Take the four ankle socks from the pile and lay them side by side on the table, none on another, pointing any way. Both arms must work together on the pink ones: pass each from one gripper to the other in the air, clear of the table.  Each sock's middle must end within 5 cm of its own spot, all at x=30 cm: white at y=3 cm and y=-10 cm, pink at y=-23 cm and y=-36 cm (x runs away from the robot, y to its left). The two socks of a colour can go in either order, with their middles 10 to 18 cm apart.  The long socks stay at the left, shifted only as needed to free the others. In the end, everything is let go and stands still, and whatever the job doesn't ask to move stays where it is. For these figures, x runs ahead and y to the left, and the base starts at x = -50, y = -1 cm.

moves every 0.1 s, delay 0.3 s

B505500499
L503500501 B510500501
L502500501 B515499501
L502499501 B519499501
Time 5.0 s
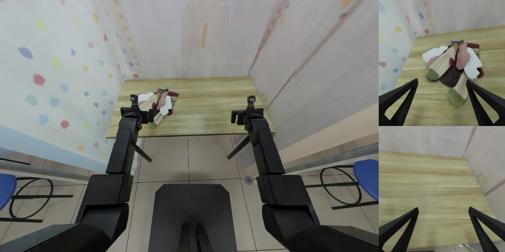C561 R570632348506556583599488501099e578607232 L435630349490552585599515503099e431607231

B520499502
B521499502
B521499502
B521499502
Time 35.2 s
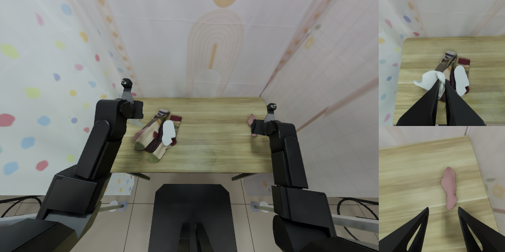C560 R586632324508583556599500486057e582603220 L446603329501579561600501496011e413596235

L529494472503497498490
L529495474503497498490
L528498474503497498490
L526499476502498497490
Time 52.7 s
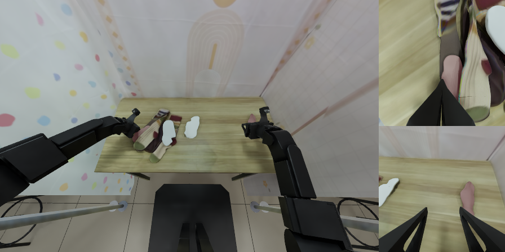C560 R573629326484564575598503518063e588601213 L429649329525590535580500440000e385562257

R480509492507486502506 L493460516504500500500
R483510492507487501500 L496449519506500499500
R490511493503491500500 L501454519507501498500
R491511494502492499500 L508455518507502498500
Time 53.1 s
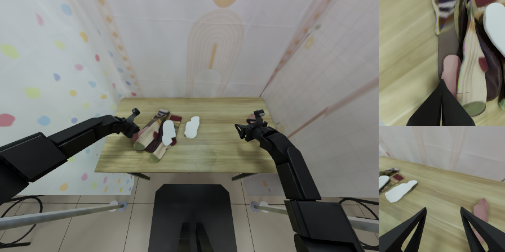C560 R563626327465550579592500540067e593599212 L428648328526592530580497440000e384561257

R487506496506490500500 L512455512506502499500
R487506497505490500500 L513453513506502498500
R489505498505490499505 L519454511507503497500
R488501502507489499505 L523457507507504498500
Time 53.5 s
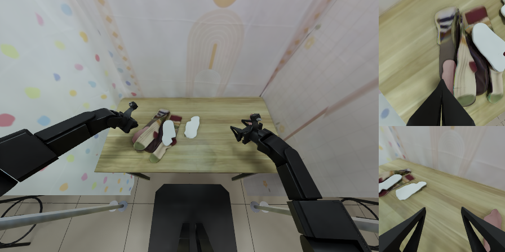C560 R557626325453541578585497552069e596597213 L430638330527591532580497440000e382557256

R489500503506491500500 L523461503506504498500
R489502503506491500500 L525465501506505498500
R486502501507489500500 L528468498507506498500
R488503501506490499500 L529471497507507497500
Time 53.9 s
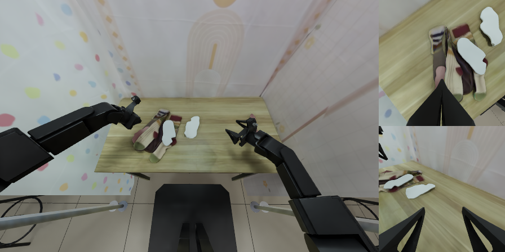C560 R551626324442533574577493564073e599596216 L439628330530589534578497437000e381556256

R488502502507490499505 L532475494506509497500
R486501501508488500505 L534479492505510497500
R489503502506491500500 L532482493504510497500
R488502503507490499500 L536483494504513497500
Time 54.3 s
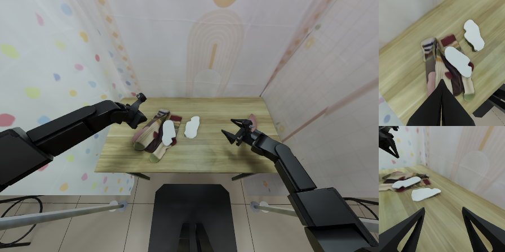C560 R544626323431524569567486573074e601595220 L448621328535586536574498432000e381556256

R484502500509487500500 L536483495505516497500
R481501501510485500505 L539480499506519495500
R481502502510485500505 L539480502506519495500
R482503502510485500505 L534483505505518497500
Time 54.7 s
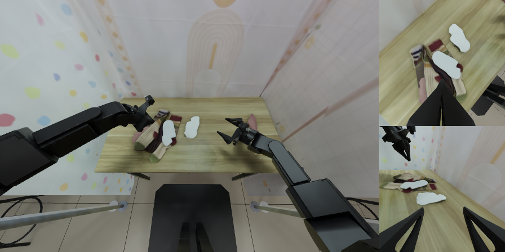C560 R538625323421514559556477580077e602594227 L459619323542585532563497423000e383558258

R482503502510486500500 L532486506505518497500
R482502502510487500500 L528488509505517497500
R482503502509487500500 L525489508504515497500
R487503502505491499500 L516490510504509499500
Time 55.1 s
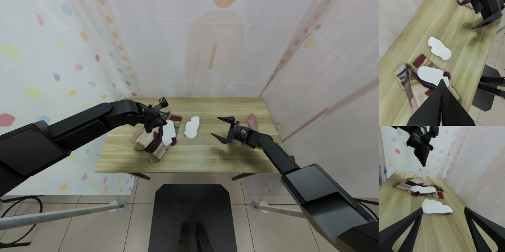C560 R529624322409503541538464586082e602592238 L475615319556580520539496408000e387559264

R485502503505492500505 L512490510504507499500
R485501500507491501505 L511490508503508499500
R484502502505492500500 L512490509503508499500
R489500503503495499500 L509489510504505499500
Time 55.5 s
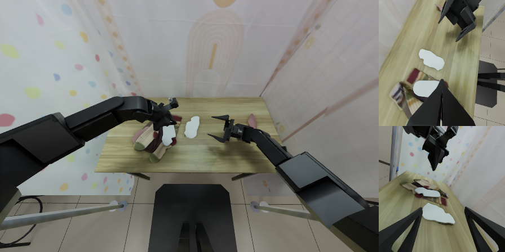C560 R523624321404498526524454585084e601590247 L485614318562577511521497402000e393560271

R492500503504495500500 L503491510504502500500
R492501502504495500500 L500492508503501500500
R490502503503495499500 L501491508503502500500
R489500502504494500500 L502491509503502500500
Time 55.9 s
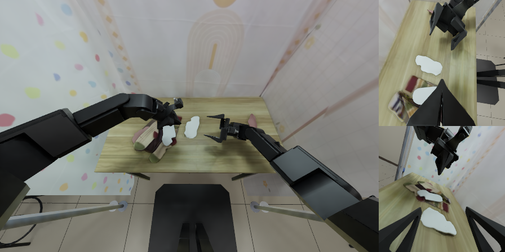C560 R519623321401496517516448584087e598590252 L490613318565576506512498401000e396561274

R490500502504495500500 L502490510503501500500
R492501503503496500500 L501491509503501500500
R495501502502497500500 L500491508503501500500
R497502503 L499491509503501500500
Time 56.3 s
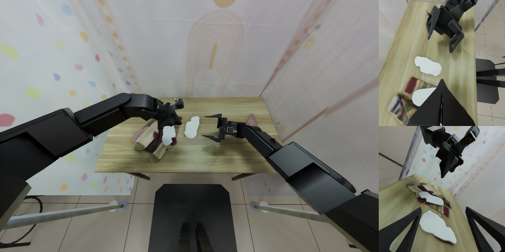C560 R516623321401494509511444582087e597589256 L491613317565576505510498401000e396561275

R498501503 L499490510503500500500
R498501502 L499491510503500500500
R498501502 L499493507
R498500502 L499497503
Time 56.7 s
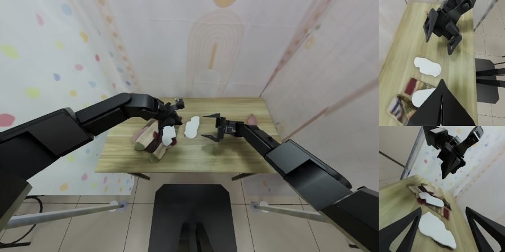C560 R515623321400493506509442581087e595589258 L491613317565576504509498400000e397561275

R498499502 L499498502
L499498502
L499498501
hold
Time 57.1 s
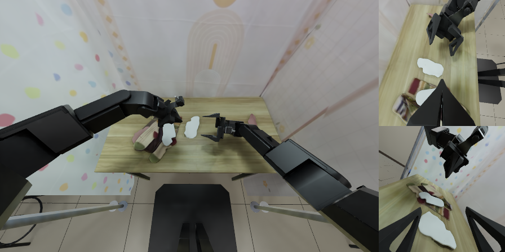C560 R514623321400494506508442581087e595589258 L491612319565576505509500400000e397560276

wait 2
L485505502499494502520
L470510503498489503520
L467511500498489503516
L463516496497488504522
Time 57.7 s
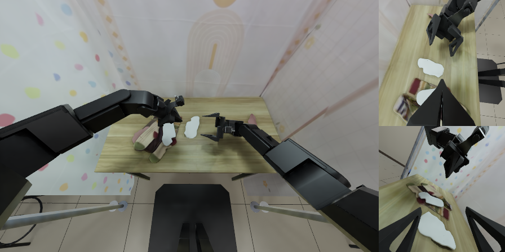C560 R514623321400494506508442581087e595588259 L491611320565576506510500400002e396559276

L467516493496488503520
L472513492496491502512
L469513493496490503521
L467513495497487503521
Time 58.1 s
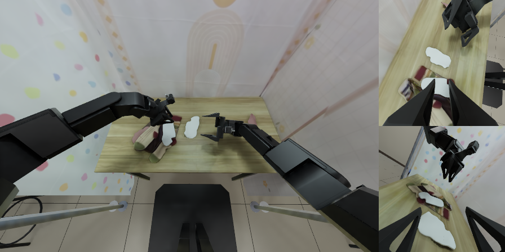C560 R514623321400494506508442581087e595588259 L479615324559579516526500403033e391558271

L469513493497489502512
L469514490496490502518
L468514493496488502517
L470514493496489503510
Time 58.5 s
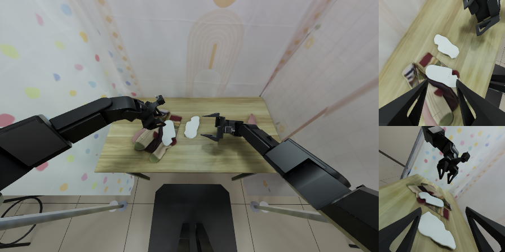C560 R514623321400494506508442581087e595588259 L467619326553582523541500409058e387557266

L467516492496489503500
L466517493496488503500
L466517492496488503500
L463519492496487503500
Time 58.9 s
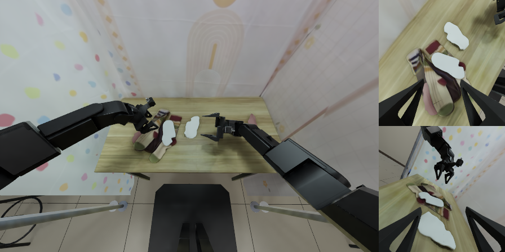C560 R514623321400494506508441581087e595588259 L456623326546584529554499416074e383556260

L465518492496488503500
L465519490495489504500
L476513492496492502500
L481511492497494501500
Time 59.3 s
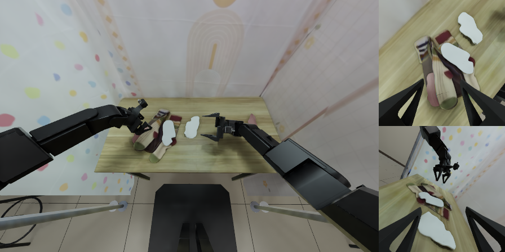C560 R514623321400494506508441581087e595588259 L446627326539586533566500425074e381555256

L481511492497493502500
L478512491497493502500
L480511491497494502500
L482510492497495502500
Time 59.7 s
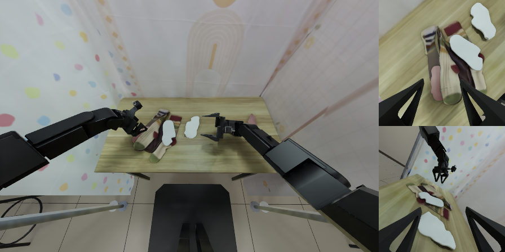C560 R514623321400494506508441581087e595588259 L439631326533587535573500431074e379555254

L485509492497496501500
L485509492497495501500
L484509492497495501500
L485509491497496501500
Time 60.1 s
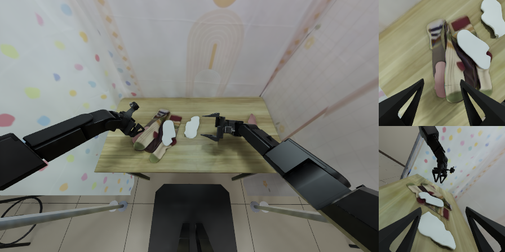C560 R514623321400494506508441581087e595588259 L435633326530588536576501435074e379555253

L487508491498497501500
L489507492498497501500
L491506492498498501500
L492505492
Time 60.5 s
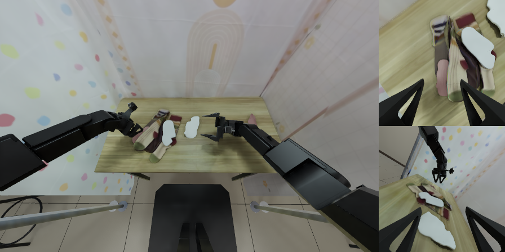C560 R514623321400494506508441581087e595588259 L432634326528589536579500438074e379555253

L492505492
L492505492497499501500
L494504494
L497502498
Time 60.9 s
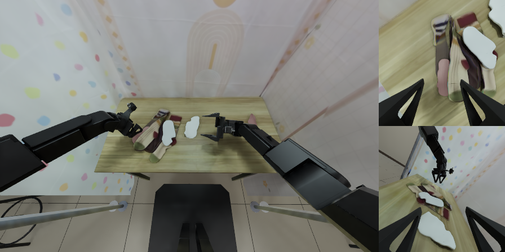C560 R514623321400494506508441581087e595588259 L431634326528589537579501439074e379555252

L499501498
L499501498
hold
hold
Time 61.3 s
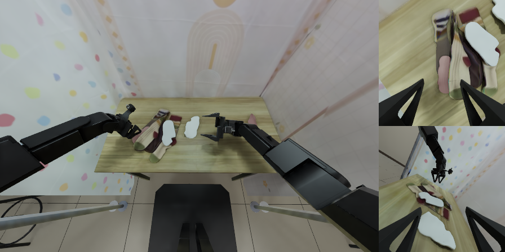C560 R514623321400494506508441581087e595588259 L430635325526590535580500440074e378554252

hold
L499502500500499500481
L499506501500499500481
L499508501500499500489
L500509502
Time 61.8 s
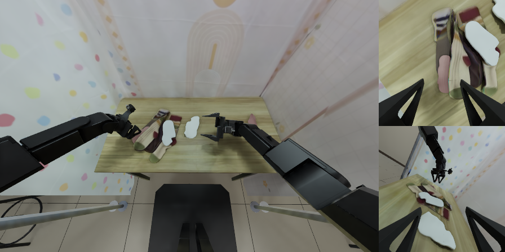C560 R514623321400494506508441581087e595588259 L429635324526590535580500440070e378554251

L503508501500499499500
L504509501500499499481
L507510501500500499481
L508510502500500499490
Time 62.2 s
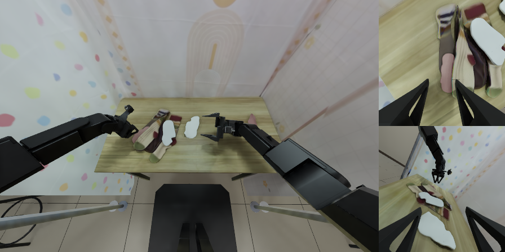C560 R514623321400494506508441581087e595588259 L426637325525590536581501442054e378554251

L510511503
L510510502
L510510502500501499492
L510510502500501499492
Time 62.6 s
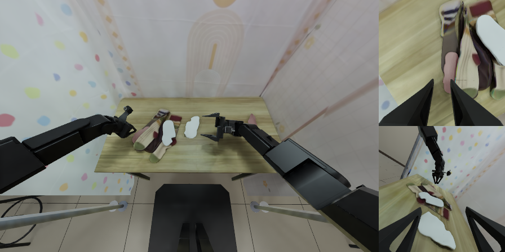C560 R514623321400494506508441581087e595588259 L425640325524590536583500444034e379555251

L511512501500501499495
L511512501
L511513500499501500500
L511511500
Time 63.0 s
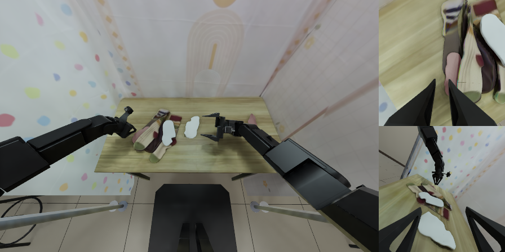C560 R514623321400494506508441581087e595588259 L424642326524590537583500445026e380557252

L512510501
L512510501499502500500
L511511501
L513510503499502500500
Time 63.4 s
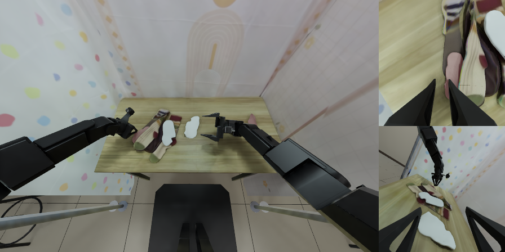C560 R514623321400494506508441581087e595588259 L425645326524590536584500445026e381558253

L512510504
L512507504
L512506503
L500500500500500500500
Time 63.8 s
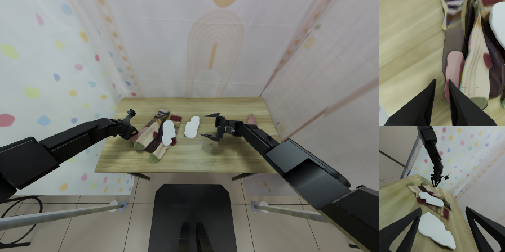C560 R514623321400494506508441581087e595588259 L425648326523591535584499446026e382560254

hold
hold
L503500501
L503500501500500500474
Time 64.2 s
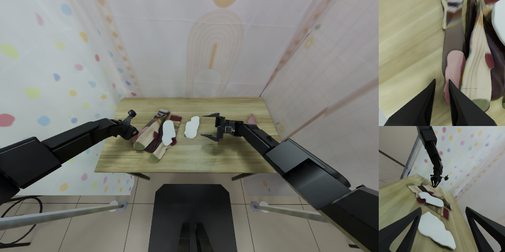C560 R514623321400494506508441581087e595588259 L425649326523591535584499446026e383561254

L503500501500501500474
L503500501500501500487
L503501501500501500492
L502501501500500500492
L502500501500500500492
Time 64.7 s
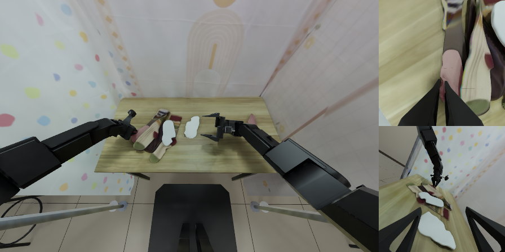C560 R514623321400494506508441581087e595588259 L425649326523591535584499446009e383560254

L503500501
L503501501
L502501501
L503501500
L502501501
L503501501
L502501501
L503501500
L501499501
L501498502
L497493505500502500492
L494488507
L492481512501501501492
L493472517503501501492
L504461521504502500492
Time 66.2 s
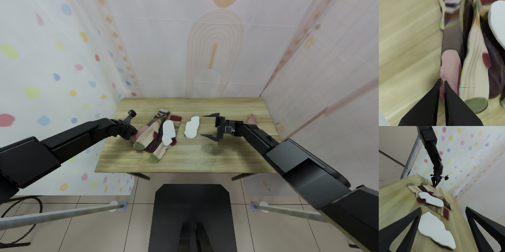C560 R514623321400494506508441581087e595588259 L425648326525591533583498444008e382560254

L516454519505502499492
L532449518507504497492
L540449513506505496492
L546454505506507495492
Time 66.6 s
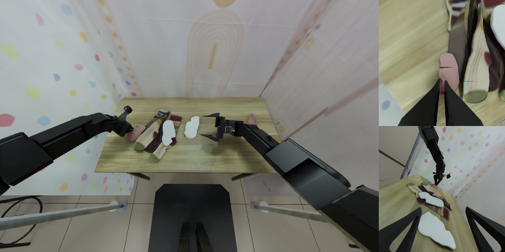C560 R514623321400494506508441581087e595588259 L422642328522592532583499445008e380556254

L550457500508508495492
L548466494507509496492
L546472491506510496492
L538480491505509497492
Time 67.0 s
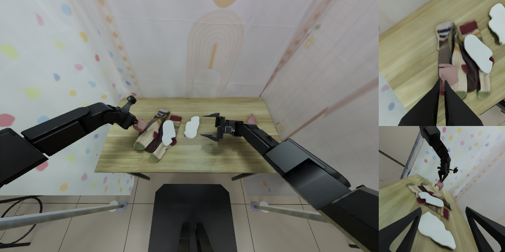C560 R514623321400494506508441581087e595588259 L434627330527590535581499441008e379554255

L541483491505511496492
L543485490504513496492
L540488491503511496492
L543489494504514495492
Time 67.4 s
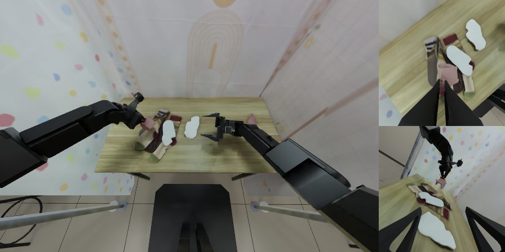C560 R514623321400494506508441581087e595588259 L446619327533587537575499434008e379554255

L545487496504518496492
L547487499504520495492
L546487502505520495492
L541491503504519496492
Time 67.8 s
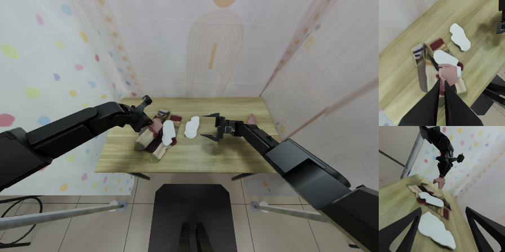C560 R514623321400494506508441581087e595588259 L457618322542585532564498423008e381556257

L538493504504518496492
L536493506504517497492
L532493506503514498492
L527494507503512498492
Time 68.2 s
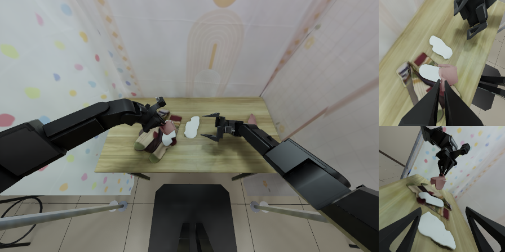C560 R514623321400494506508441581087e595588259 L473614319555581521540497408008e386558264

L518495506503507498492
L515496506503505499492
L515495504502507499492
L519494504502507498492
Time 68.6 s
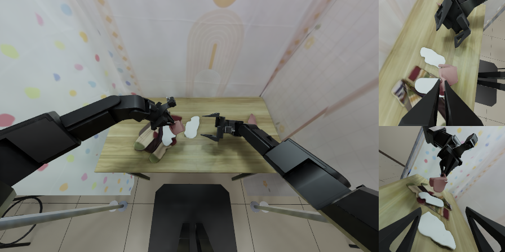C560 R514623321400494506508441581087e595588259 L483613319561578512523497403008e391559270

L517493506503505498492
L515495504503506499492
L513495504502505500492
L514494506502504499492
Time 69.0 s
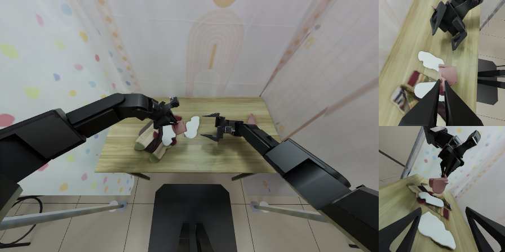C560 R514623321400494506508441581087e595588259 L486613319563577508516497401008e393559273

L515494504502505499492
L513495504502504499492
L510494504502503499492
L507495504502502499492
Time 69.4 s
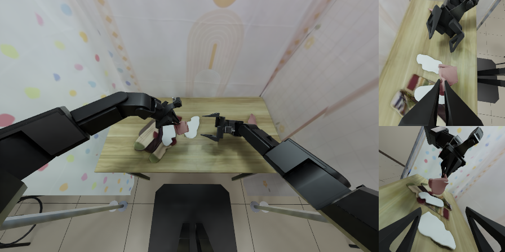C560 R514623321400494506508441581087e595588259 L488613318564577505511498401008e395559275

L507495505
L507495505
L507495505
L506496503
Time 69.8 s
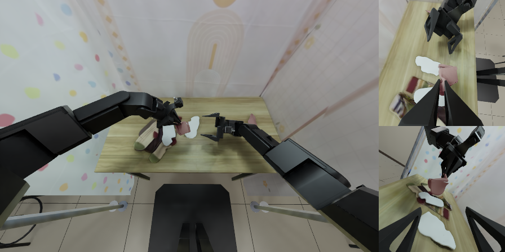C560 R514623321400494506508441581087e595588259 L489613318565576504509497400008e396559276

L503498501
hold
hold
hold
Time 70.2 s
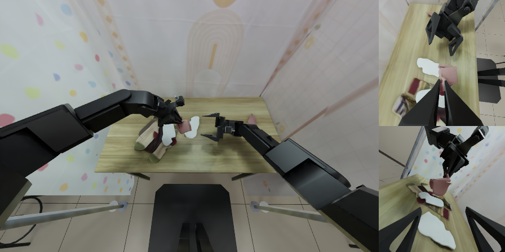C560 R514623321400494506508441581087e595589259 L491612319565576504508499400008e397559277

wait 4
R486497496498500502500
R473495494497500503500
R471493492497500505500
R473491491498499506495
R480497490497499504495
R482500490496500503500
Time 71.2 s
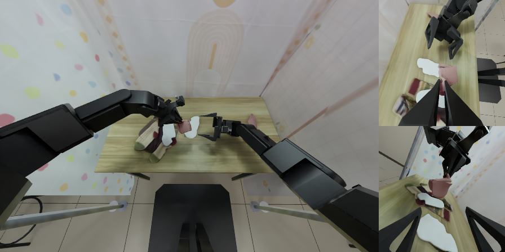C560 R509623322400493506509443582087e593589259 L491612319565576504508499400008e397559277

R483499490497500503500
R488499490498500503500
R490500492498500502495
R491501494498500502495
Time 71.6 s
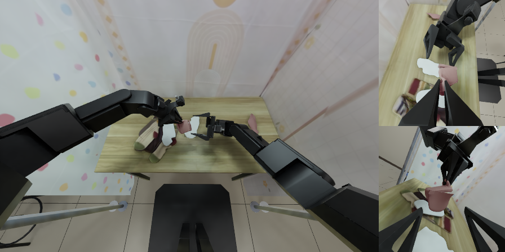C560 R502621321401490506511445583082e588591260 L491612319565576504508499400008e397559277

R489500493499499502492
R490501494499500501495
R491502494
R492502494
